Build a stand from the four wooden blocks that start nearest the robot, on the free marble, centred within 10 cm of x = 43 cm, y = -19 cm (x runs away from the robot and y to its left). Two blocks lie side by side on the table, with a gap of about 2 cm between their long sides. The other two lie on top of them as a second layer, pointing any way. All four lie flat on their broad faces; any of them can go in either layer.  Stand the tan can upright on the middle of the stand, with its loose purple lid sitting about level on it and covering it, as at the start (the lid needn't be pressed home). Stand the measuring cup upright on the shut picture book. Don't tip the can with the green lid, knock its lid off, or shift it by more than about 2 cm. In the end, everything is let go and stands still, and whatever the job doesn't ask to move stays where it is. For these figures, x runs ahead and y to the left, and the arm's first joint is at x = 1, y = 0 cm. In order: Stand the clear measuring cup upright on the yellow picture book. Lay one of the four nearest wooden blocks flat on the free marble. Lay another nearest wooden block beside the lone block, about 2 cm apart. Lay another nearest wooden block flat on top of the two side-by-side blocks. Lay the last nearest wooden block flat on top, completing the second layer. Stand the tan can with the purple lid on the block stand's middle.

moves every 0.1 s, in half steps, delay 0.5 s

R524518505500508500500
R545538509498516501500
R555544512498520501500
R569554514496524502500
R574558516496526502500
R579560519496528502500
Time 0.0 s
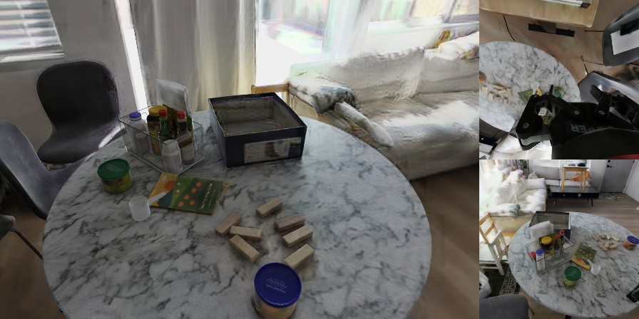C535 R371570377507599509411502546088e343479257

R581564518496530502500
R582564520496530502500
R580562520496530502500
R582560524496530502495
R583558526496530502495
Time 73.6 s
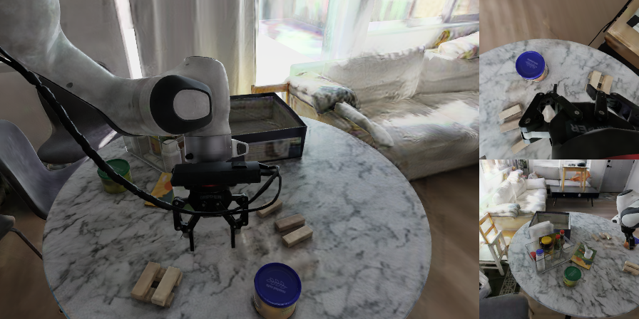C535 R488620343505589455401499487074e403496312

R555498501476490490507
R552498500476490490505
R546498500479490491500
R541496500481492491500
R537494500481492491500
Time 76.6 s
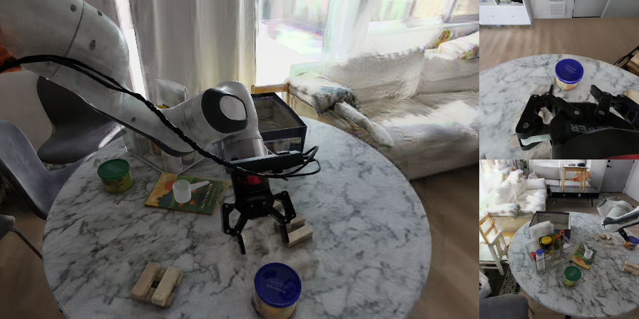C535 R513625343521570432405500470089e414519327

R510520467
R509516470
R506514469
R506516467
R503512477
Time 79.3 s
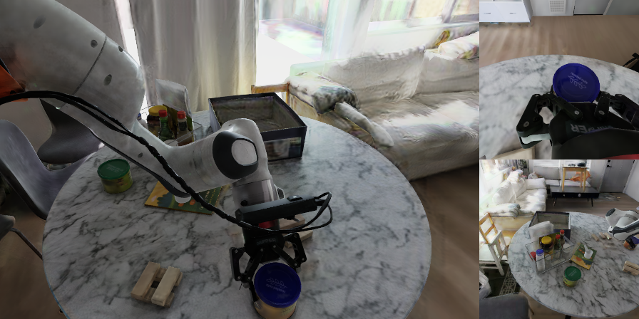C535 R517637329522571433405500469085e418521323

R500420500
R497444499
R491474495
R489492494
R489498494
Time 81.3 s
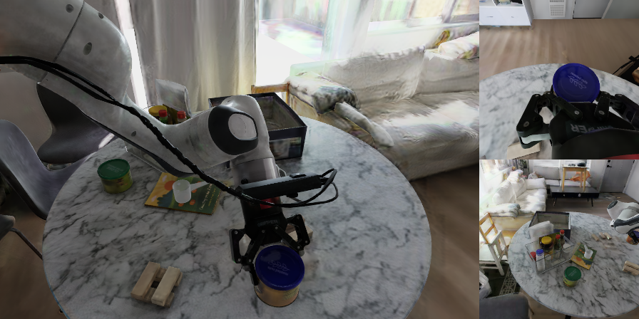C535 R517625329522570432405499469085e415515322

R417486509
R410482508502498495490
R415482505504498494490
R413482504503498492490
R413482504503498492490
R424484504503496492490
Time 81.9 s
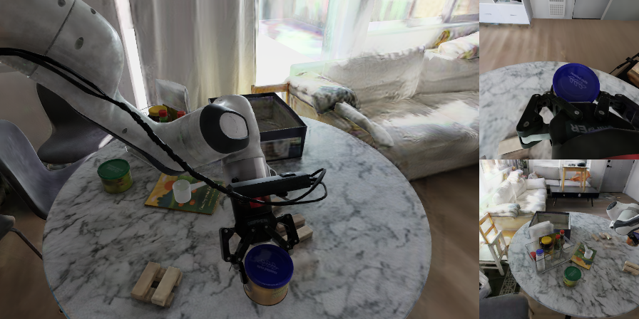C535 R510624331521570432405497468085e411511322

R422486505502496490490
R420484506502496490490
R429486506504496490490
R426486505504496490490
R422484507504496490490
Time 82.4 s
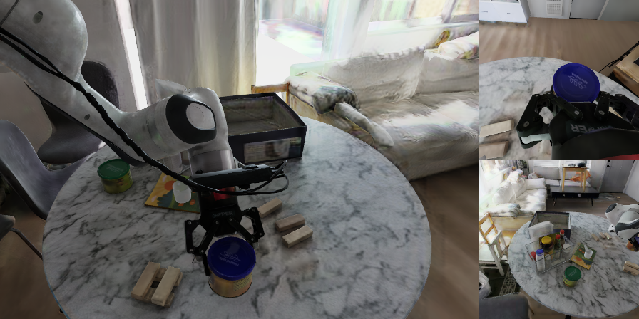C535 R494622332520571432405495468085e404502321

R431486505505496491490
R428496509505496491490
R431502507505496491490
R436508508505496491490
R457508507505498491490
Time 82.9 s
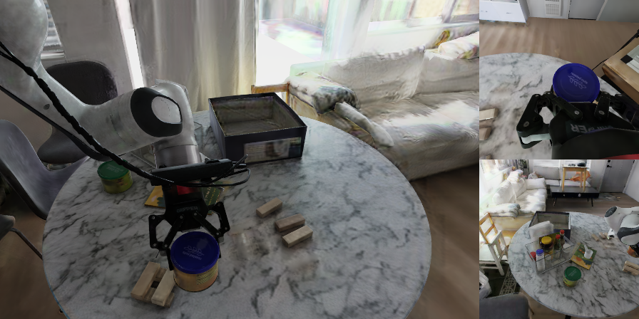C535 R478621334521570432406495466085e397495318

R477516507505498491490
R494524507505498491490
R500530506505500491490
R505530507505500491490
R508530509504498490490
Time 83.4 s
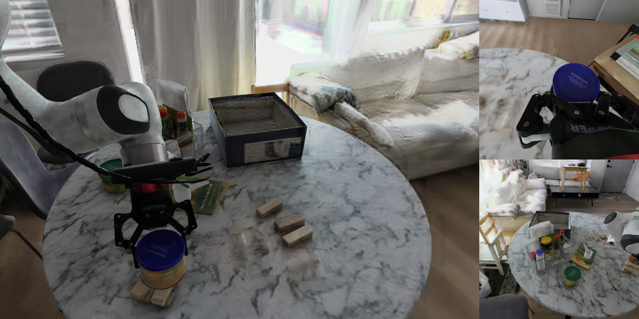C535 R461621335522570432407495464085e390490316

R510530513504498490490
R510530513502498490490
R510530513503498492490
R513530514503498492490
R514524513503498492490
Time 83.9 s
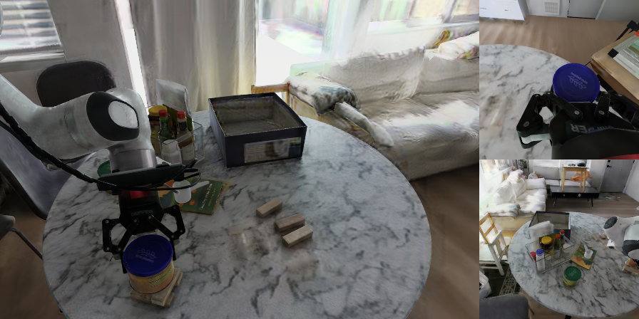C535 R458624334522571433407495464085e389490316

R516520513502500490490
R518514512504500490490
R521512513504498490490
R521512513503498492490
R518512512503498492490
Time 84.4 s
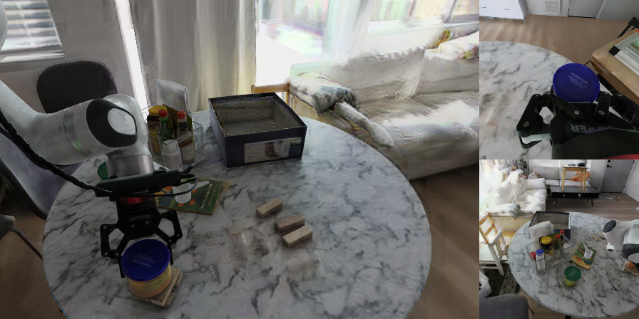C535 R456627335523571433407495464085e390491317

R515510509504500494514
R512508508
R510504504
R508500503
R507500501
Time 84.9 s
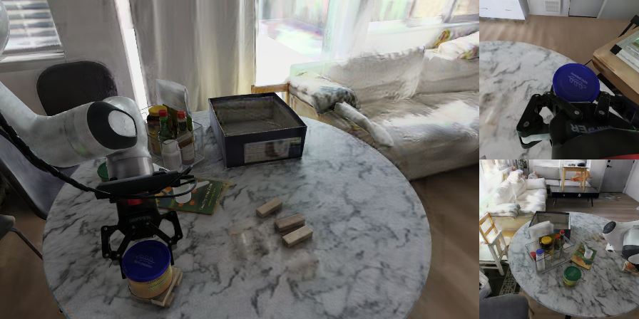C535 R457628335524571433407497464085e390491318

R506502500
R504502498
hold
hold
hold
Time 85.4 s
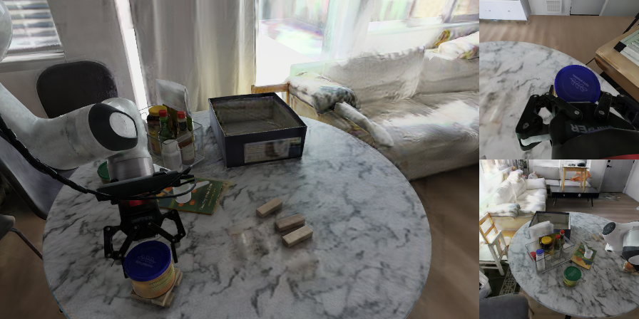C535 R458629336526571434407500463089e391492318

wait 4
R484484520
R470470541
R463448557
R458430565
R461412562
R464402554
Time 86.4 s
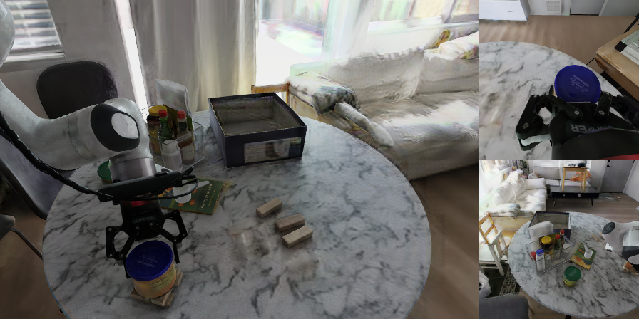C535 R459629336526571434407500464089e391492319

R468398548
R471398545495500504500
R473426529495500504500
R476452515495500504500
R477476501496502506500
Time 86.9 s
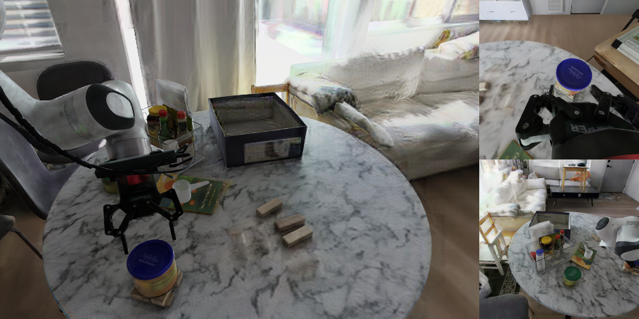C535 R455621348527571436407502463089e388491319

R478486494496502506500
R480486493496502506500
R480486493496502506500
R483488496
R487488499
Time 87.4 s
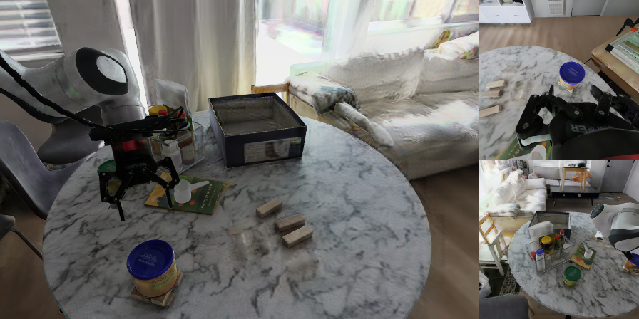C535 R454610354528571436407503463089e384488317

R492492501
R496494500
hold
hold
hold
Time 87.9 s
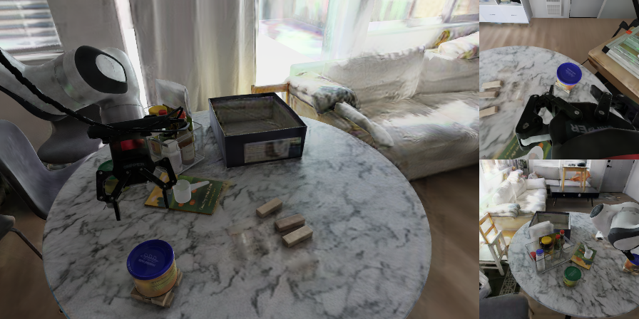C535 R452609354526571434407500464089e384488317

R501504497
hold
hold
hold
hold
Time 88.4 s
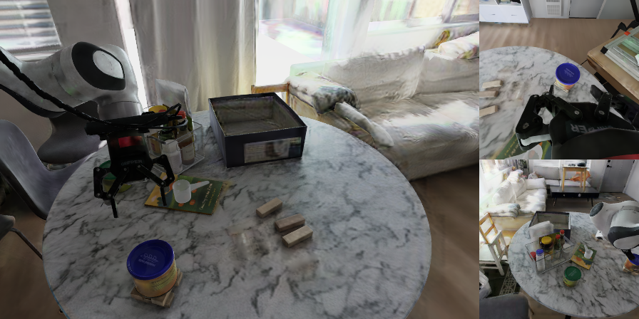C535 R451608354525571434407500464089e383488317

hold
hold
hold
hold
hold
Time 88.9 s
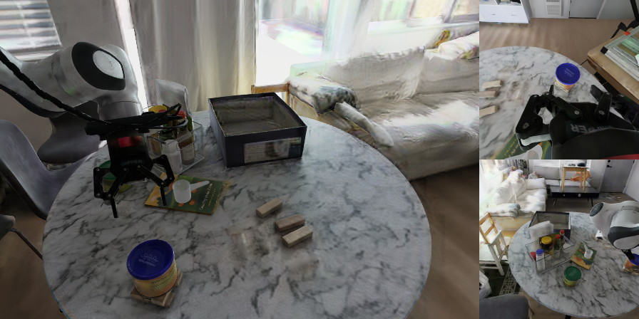C535 R451608354525571434407500464089e383488317

hold
hold
hold
hold
hold
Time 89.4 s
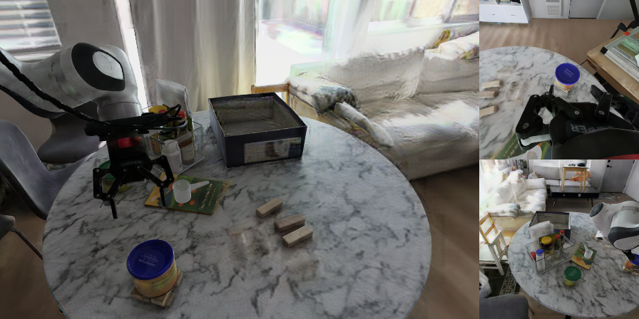C535 R451608353525571434407499464089e383488317

done
